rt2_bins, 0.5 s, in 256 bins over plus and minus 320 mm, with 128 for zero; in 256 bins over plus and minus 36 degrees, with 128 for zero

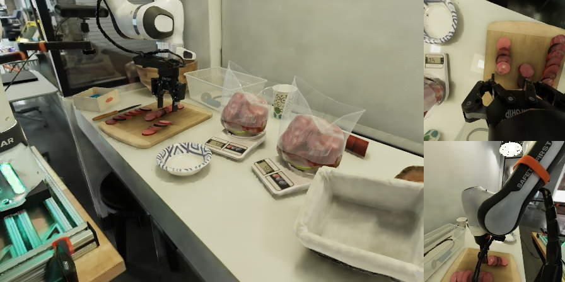R 492 108 74, -19 -4 -98, -21 98 0, 67. Camera 1 -667 416, 59 66 -47, 73 -68 -3

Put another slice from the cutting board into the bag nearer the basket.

0 128 128 128 128 128 128 64
